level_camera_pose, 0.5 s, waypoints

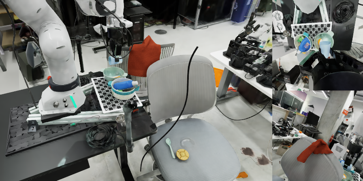R -113 537 942, -3 97 -23, -37 20 91, 42. Camera 849, 0 63 78, 100 0 0
R472634486497597477463520591042

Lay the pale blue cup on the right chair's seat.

R472626487495598479461518590002
